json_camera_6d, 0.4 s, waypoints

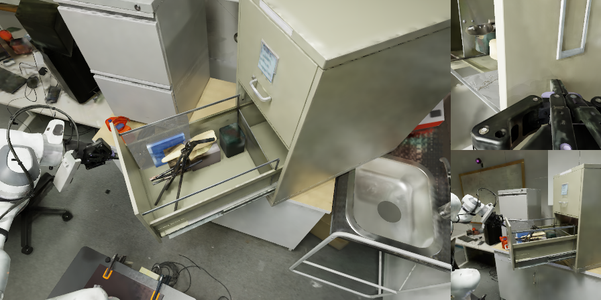R -358 21 861, 67 10 73, -60 65 46, 0. Camera 1099, -1 -56 -83
{"arm": {"position": [-0.358, 0.021, 0.861], "rotation": [0.429, 0.754, -0.498, -0.603, 0.649, 0.464], "gripper": 0.000}}

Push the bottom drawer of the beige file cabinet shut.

{"arm": {"position": [-0.292, -0.008, 0.875], "rotation": [0.424, 0.752, -0.504, -0.574, 0.654, 0.492], "gripper": 0.000}}
